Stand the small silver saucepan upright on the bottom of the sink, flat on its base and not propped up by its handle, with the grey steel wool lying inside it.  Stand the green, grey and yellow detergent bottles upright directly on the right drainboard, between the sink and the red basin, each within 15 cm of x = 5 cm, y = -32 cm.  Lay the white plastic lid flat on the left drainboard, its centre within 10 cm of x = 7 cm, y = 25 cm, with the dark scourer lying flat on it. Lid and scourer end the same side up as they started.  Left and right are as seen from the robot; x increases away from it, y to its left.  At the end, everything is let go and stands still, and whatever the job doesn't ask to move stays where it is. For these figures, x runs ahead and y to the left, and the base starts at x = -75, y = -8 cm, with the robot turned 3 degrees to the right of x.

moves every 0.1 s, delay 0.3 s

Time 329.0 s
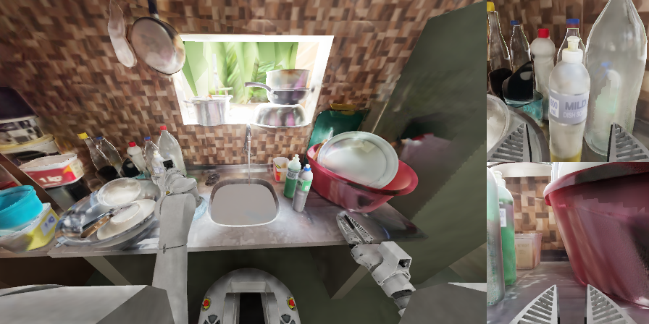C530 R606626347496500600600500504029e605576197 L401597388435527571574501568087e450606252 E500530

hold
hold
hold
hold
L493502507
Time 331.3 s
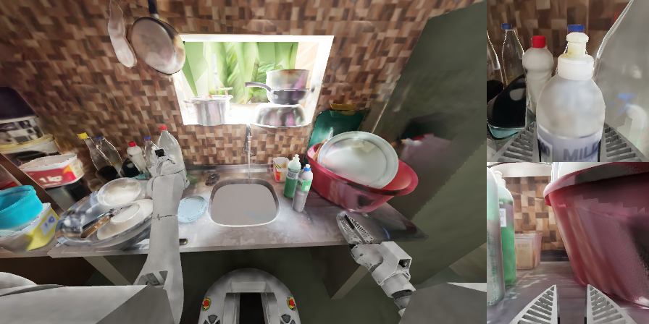C530 R606626347496500600600500504029e605576197 L385593405435528570573501568065e443602269 E500530

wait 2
L511499497500503500490
L522499493500505500490
L545503486499510500490
L560505481499514500490
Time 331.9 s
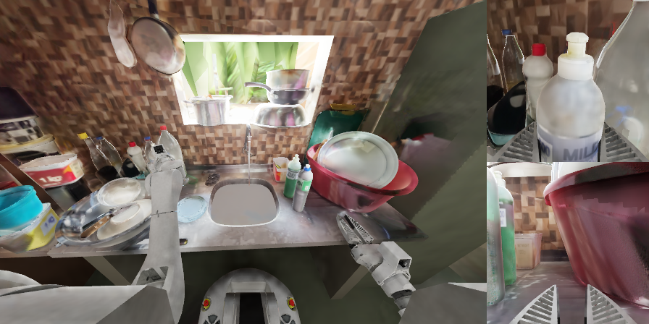C530 R606626347496500600600500504029e605576197 L386589405435527571574500568065e443602270 E500530

L566506478499516500490
L565506476499515500490
L566506476499515500490
L566506476499516500490
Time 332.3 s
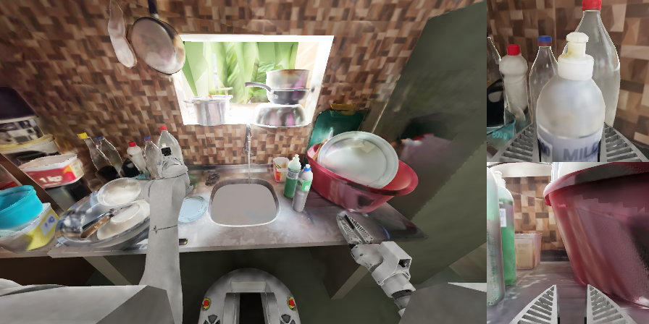C530 R606626347496500600600500504029e605576197 L405588400447527580583500555065e444604261 E500530

L565506476499516500490
L566506476499515500490
L566505477499515500490
L566504477499516500490
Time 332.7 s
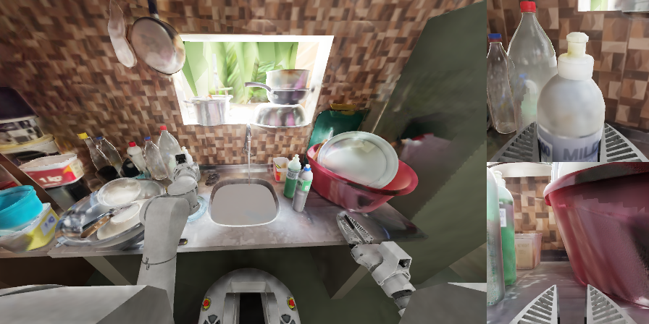C530 R606626347496500600600500504029e605576197 L433589391466527590594500535065e444606247 E500530

L565503477500516501490
L566504477500515501490
L566502477500515500490
L564501478500515500490
